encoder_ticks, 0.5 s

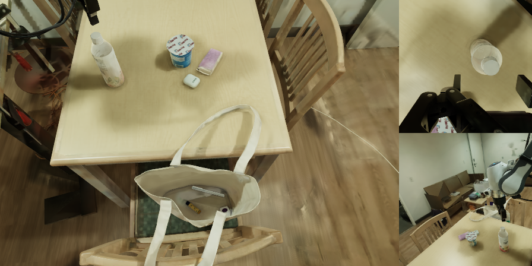R joints -2 0 -5 -146 -6 144 -28, 441 -64 287, -4 -6 -100, -45 89 -3, 70. Camera 560 -702 740, 13 44 -89, 96 -27 1
2023,2049,1993,391,1979,3683,1730,70

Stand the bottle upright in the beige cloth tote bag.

2028,2086,2003,390,2005,3715,1667,70
